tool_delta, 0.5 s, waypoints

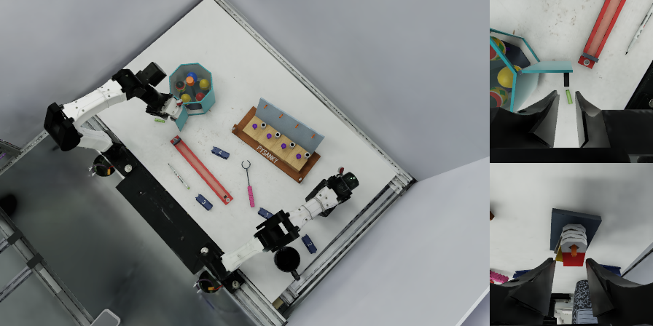R 260 1436 153, -3 100 -2, 71 1 -70, 43. L -289 1338 487, 49 83 -26, -43 -3 -90, 25. Camera 1487, 0 98 22, 100 0 0

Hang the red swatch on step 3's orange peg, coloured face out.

R506503501499505500499 L500500500500500500501
